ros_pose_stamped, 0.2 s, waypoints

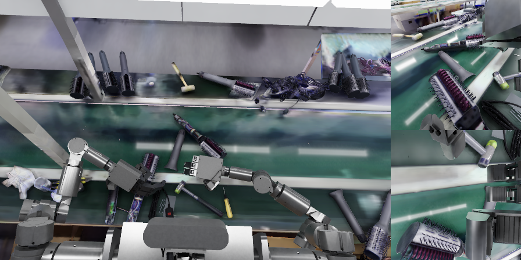R 368 -41 106, 6 7 -100, -64 -76 -9, 45, tips -60 -64 139, -69 -115 136, -46 -135 135, -6 -90 64. L 351 218 157, 62 -8 -78, -17 -99 -3, 128, tips -62 48 146, -94 191 126, -73 219 119, -11 105 33. Camera -14 -9 1227, 48 -1 -87, 3 -100 2
right_pose: {position: {x: 0.3681, y: -0.0415, z: 0.1056}, orientation: {x: -0.939, y: 0.342, z: -0.016, w: 0.045}}
right_gripper: {position: 0.0451}
right_thumb: {thumb_x: -0.0598, thumb_y: -0.0636, thumb_z: 0.1386}
right_index: {index_x: -0.0692, index_y: -0.1152, index_z: 0.1358}
right_middle: {middle_x: -0.0460, middle_y: -0.1348, middle_z: 0.1354}
right_ring: {ring_x: -0.0056, ring_y: -0.0902, ring_z: 0.0645}
left_pose: {position: {x: 0.3513, y: 0.2183, z: 0.1574}, orientation: {x: 0.939, y: -0.085, z: 0.333, w: 0.013}}
left_gripper: {position: 0.1276}
left_thumb: {thumb_x: -0.0616, thumb_y: 0.0482, thumb_z: 0.1464}
left_index: {index_x: -0.0943, index_y: 0.1913, index_z: 0.1262}
left_middle: {middle_x: -0.0735, middle_y: 0.2186, middle_z: 0.1195}
left_ring: {ring_x: -0.0111, ring_y: 0.1049, ring_z: 0.0326}

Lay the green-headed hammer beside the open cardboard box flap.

right_pose: {position: {x: 0.3661, y: -0.0300, z: 0.1070}, orientation: {x: -0.940, y: 0.337, z: -0.007, w: 0.046}}
right_gripper: {position: 0.0469}
right_thumb: {thumb_x: -0.0595, thumb_y: -0.0638, thumb_z: 0.1384}
right_index: {index_x: -0.0692, index_y: -0.1151, index_z: 0.1357}
right_middle: {middle_x: -0.0459, middle_y: -0.1345, middle_z: 0.1353}
right_ring: {ring_x: -0.0056, ring_y: -0.0900, ring_z: 0.0639}
left_pose: {position: {x: 0.3537, y: 0.2167, z: 0.1588}, orientation: {x: 0.939, y: -0.090, z: 0.333, w: 0.015}}
left_gripper: {position: 0.1277}
left_thumb: {thumb_x: -0.0614, thumb_y: 0.0481, thumb_z: 0.1463}
left_index: {index_x: -0.0940, index_y: 0.1908, index_z: 0.1263}
left_middle: {middle_x: -0.0737, middle_y: 0.2189, middle_z: 0.1193}
left_ring: {ring_x: -0.0112, ring_y: 0.1049, ring_z: 0.0323}
